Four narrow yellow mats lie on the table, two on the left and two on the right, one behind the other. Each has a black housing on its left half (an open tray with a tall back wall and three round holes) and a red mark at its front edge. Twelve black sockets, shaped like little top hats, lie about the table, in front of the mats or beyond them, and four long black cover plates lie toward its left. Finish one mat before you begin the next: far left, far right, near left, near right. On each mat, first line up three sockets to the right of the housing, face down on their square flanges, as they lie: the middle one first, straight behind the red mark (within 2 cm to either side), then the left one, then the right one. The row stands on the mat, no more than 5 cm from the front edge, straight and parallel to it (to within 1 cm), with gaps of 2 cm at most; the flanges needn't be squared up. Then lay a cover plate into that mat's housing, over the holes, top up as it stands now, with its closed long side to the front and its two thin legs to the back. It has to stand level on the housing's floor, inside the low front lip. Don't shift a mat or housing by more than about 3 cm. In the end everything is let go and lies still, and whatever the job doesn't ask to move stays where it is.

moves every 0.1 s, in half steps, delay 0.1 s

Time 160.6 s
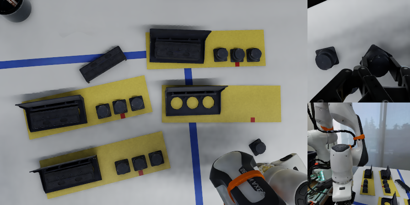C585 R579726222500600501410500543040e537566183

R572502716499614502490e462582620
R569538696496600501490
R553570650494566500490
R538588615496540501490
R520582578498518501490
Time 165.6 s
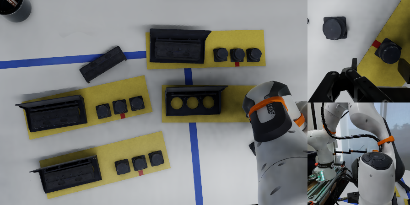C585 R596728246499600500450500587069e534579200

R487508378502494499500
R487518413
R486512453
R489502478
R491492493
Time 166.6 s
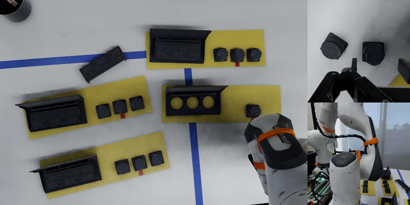C585 R595731229500600500448500585069e538574194

R498496499
hold
hold
R502504501
R502504501
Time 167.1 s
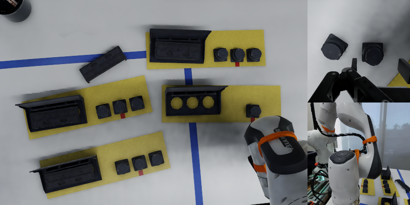C585 R594730229500600501448499586069e538573193

R502504501
R502504499
R502504499
R502504499
R502504499
R502504501
R502504501
R502502501
hold
R503500503
R503500503
R503500503
R506516508
R509532511
R509546511
R509554507
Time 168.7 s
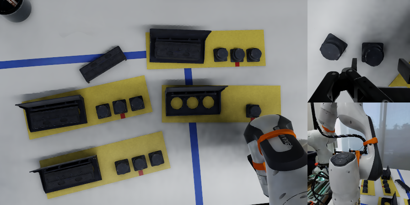C585 R595733230500600501448499585069e539575195

R504550499
R499540496
R499526498
R500514500
R501506504
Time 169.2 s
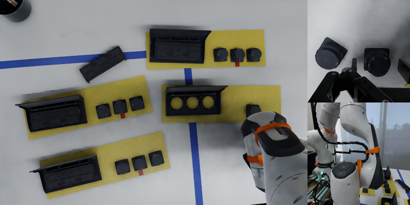C585 R595740229500600500448500585069e541580199

R501502504
hold
hold
R501500502500502500460
R501500502500502500460
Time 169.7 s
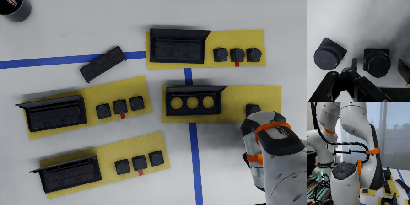C585 R595740229500600500448500585067e541580199

R500500500500502500460
R500502500500502500460
R500502500500500500460
R500502500500500500460
R500500500500500500460
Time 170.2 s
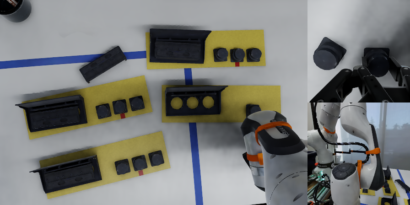C585 R595740229500600500448500586040e541580199

R500500500500500500460
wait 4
R498482501
R495464505
R475436530500516500490
R451410555499532502490
R411410589499550504490
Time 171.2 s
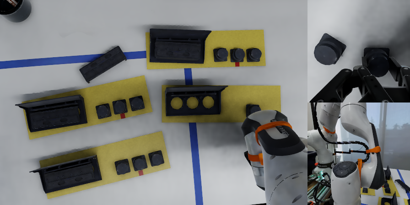C585 R596736233502600501453500588040e537579198

R382420610499562504490
R377440607499564504490
R387458597497562503490
R425488574495552503490
R460512555495544503490
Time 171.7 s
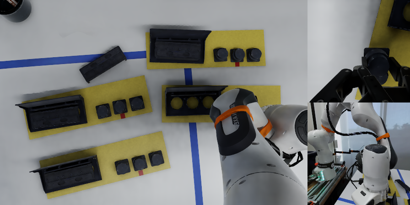C585 R575726254501600503487497599040e523576197

R500546531493532502490
R522568517493522502490
R524570509493514502490
R523562507495508503490
R517544507497504503490
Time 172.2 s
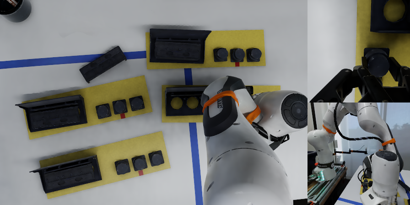C585 R577735258502600501501499600040e521582203

R510528509
R504512509
R498502508
R495498505
R493496502
